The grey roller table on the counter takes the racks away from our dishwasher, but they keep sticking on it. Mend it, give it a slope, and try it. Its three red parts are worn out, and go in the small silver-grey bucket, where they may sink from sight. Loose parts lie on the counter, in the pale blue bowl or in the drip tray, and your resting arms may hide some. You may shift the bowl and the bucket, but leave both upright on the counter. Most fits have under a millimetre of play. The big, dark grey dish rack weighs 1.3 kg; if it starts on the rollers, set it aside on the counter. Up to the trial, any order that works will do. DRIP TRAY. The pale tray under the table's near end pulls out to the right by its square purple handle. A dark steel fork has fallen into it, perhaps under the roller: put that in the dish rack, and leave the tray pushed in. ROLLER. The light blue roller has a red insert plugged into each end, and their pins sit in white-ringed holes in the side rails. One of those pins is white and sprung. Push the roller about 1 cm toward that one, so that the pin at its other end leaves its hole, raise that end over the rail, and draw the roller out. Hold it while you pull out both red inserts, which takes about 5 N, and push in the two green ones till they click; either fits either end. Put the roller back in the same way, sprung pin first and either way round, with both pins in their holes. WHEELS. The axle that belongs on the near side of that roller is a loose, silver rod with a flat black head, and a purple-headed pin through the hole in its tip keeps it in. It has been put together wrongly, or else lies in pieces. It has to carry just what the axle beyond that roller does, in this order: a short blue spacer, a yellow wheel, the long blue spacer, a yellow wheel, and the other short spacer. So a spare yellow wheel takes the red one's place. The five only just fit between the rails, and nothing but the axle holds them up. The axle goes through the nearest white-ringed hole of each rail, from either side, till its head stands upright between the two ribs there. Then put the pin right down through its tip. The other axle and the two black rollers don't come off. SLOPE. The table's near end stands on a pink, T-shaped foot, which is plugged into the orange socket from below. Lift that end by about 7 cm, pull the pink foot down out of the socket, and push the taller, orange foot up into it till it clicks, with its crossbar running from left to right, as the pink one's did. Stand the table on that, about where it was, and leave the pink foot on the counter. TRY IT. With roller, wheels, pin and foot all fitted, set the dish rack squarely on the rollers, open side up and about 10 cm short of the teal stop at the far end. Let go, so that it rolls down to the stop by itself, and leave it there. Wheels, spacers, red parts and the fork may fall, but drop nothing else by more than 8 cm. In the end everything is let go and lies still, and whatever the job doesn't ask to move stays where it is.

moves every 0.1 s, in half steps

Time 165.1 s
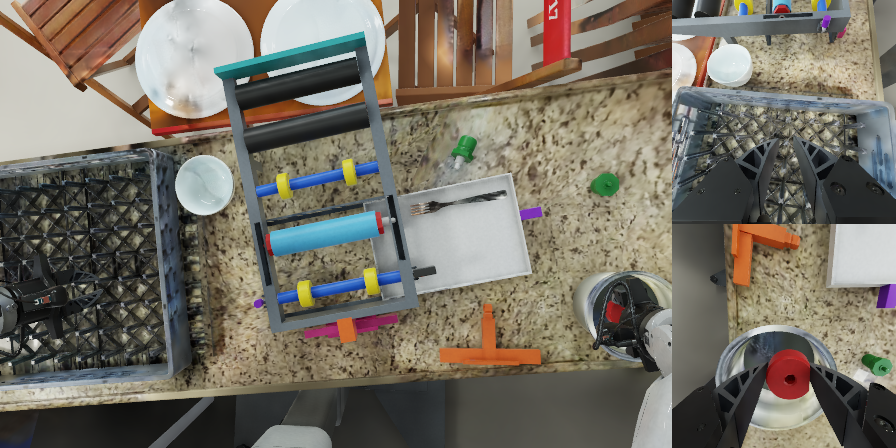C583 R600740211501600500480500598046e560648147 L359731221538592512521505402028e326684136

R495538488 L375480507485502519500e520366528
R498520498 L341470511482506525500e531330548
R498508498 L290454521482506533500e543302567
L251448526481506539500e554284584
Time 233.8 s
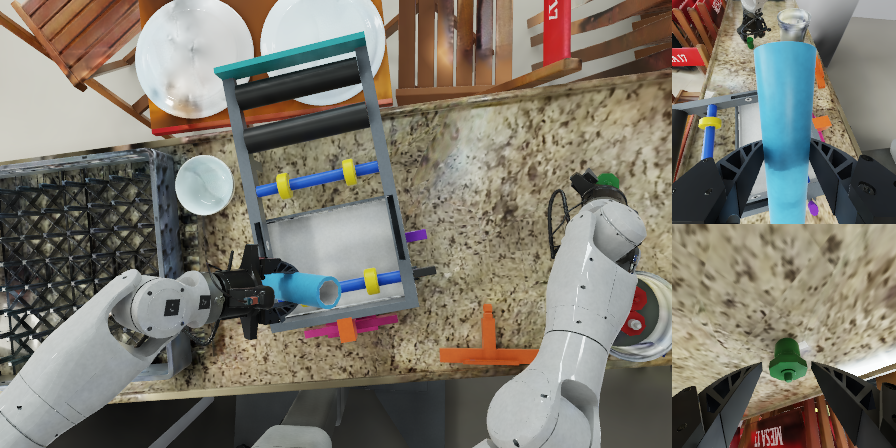C583 R604765270534587536428500569060e547672185 L459717223561579500499501400052e374627169

R498506502
hold
hold
hold
R498502500500500500460
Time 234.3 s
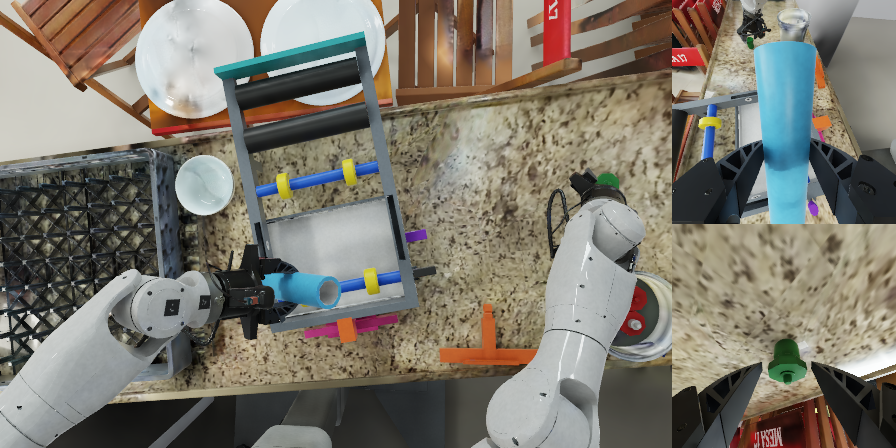C583 R603766270534587536428500569054e547672185 L459717223561579500499501400052e374627169

R500502500500500500460
R500502500500500500460
R500502500500500500460
R500502498500500500460
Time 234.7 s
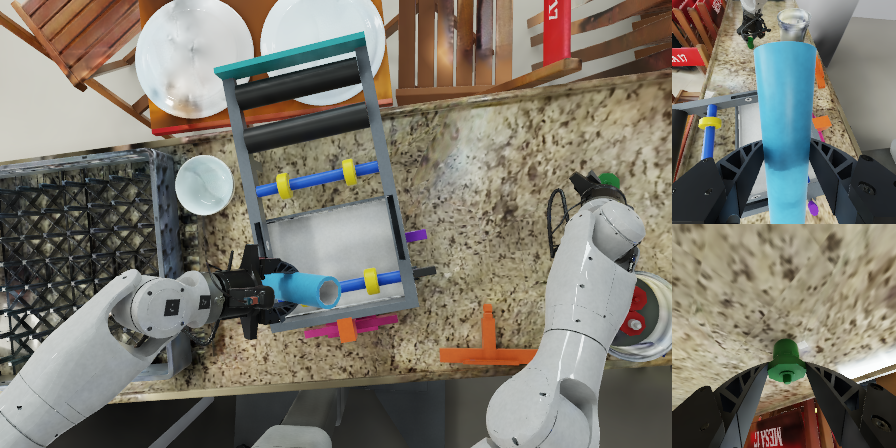C583 R604766270534587536428500569043e547672185 L459717223561579500499501400052e374627169

R500502498500500500460
R496482496
R490462493
R467434484500504506490
